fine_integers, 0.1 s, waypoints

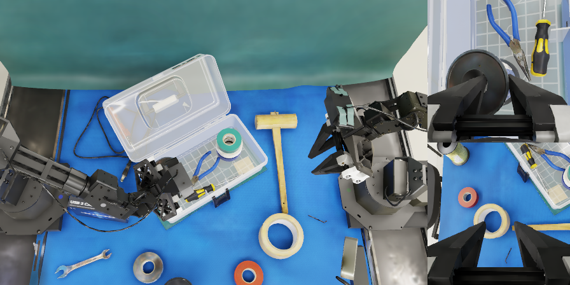R -12 -223 304, -19 63 -75, 97 1 -24, 33. L 22 84 93, 53 -38 -76, -82 -48 -33, 23. Camera -282 2 1018, 40 -2 -91, -2 -100 2
-1244,-22334,30354,-18105,-16722,-4036,3260,2214,8400,9315,24389,-15900,10812,2321

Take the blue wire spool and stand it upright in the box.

-1194,-22299,30400,-18120,-16795,-3923,3331,2463,9128,8587,24616,-16188,10853,0
